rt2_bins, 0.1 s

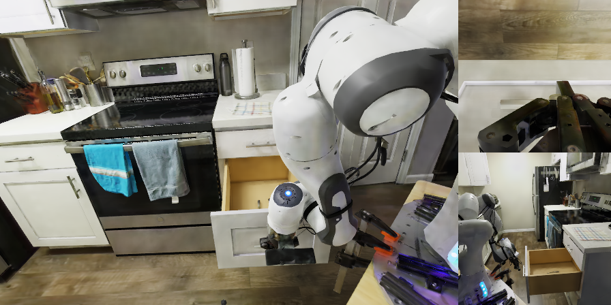R 390 150 -339, 22 -20 -95, 68 73 0, 0. Camera 68 607 326, 69 -58 -44, -67 -74 -7

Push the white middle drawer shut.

0 133 132 125 128 128 128 254
